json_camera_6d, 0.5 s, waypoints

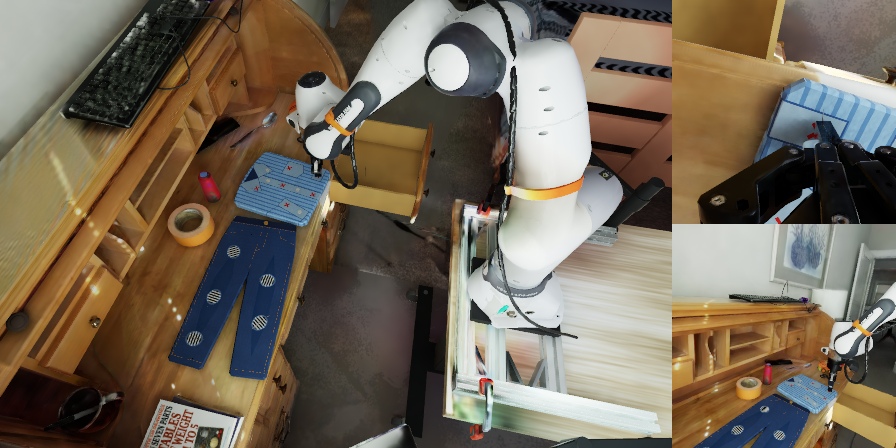R -55 -157 1207, 1 53 85, -3 85 -53, 1. Camera 1109, 0 -53 -85
{"arm": {"position": [-0.055, -0.157, 1.207], "rotation": [1.000, 0.023, -0.021, -0.031, 0.846, -0.533], "gripper": 0.001}}

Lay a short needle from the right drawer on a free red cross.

{"arm": {"position": [-0.055, -0.159, 1.208], "rotation": [0.999, 0.025, -0.022, -0.033, 0.847, -0.531], "gripper": 0.016}}
